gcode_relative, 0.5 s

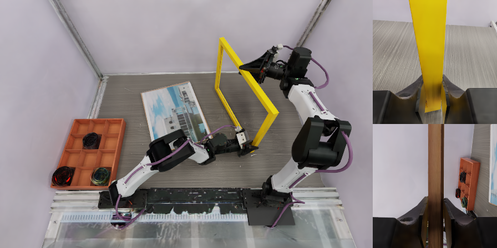R 433 -197 331, 49 87 -8, 1 -10 -99, 20. L 217 -279 79, 12 -99 5, -99 -12 1, 19. Camera -115 14 859, 50 2 -87, 0 -100 -2

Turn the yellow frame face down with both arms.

T1 G91 G1 X0.6 Y0.3 Z-1.1 A0.0 B0.2 C-0.1 S3.2
T2 G91 G1 X-0.3 Y-0.5 Z0.1 A0.0 B-0.2 C0.2 S6.2
